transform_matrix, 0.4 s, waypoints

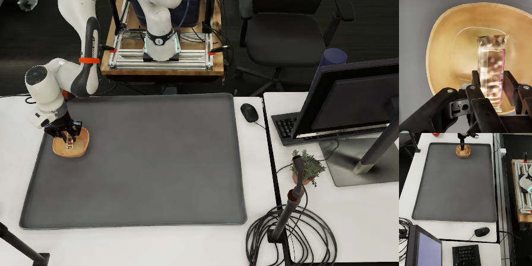R 556 -314 70, 0 -1 -100, -13 99 -1, 28. Camera 1310 198 1160, -58 0 -81, -1 100 0
matrix: -0.991 -0.134 -0.005 0.556 -0.134 0.991 -0.006 -0.314 0.005 -0.006 -1.000 0.070; gripper: 0.028

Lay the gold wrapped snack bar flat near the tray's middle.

matrix: -0.998 -0.059 -0.007 0.549 -0.059 0.998 0.005 -0.145 0.007 0.005 -1.000 0.069; gripper: 0.000
